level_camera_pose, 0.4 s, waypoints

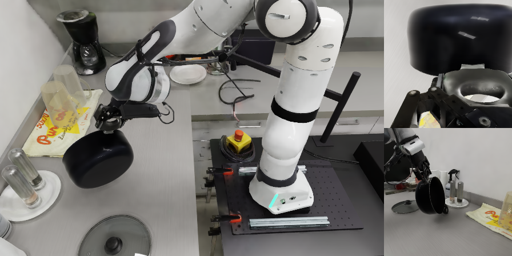R -294 644 671, -52 85 -11, -65 -48 -59, 83. Camera 929, 0 70 72, 100 0 0
R426661418448585489435452441083

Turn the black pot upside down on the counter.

R427662417448585488416453529043
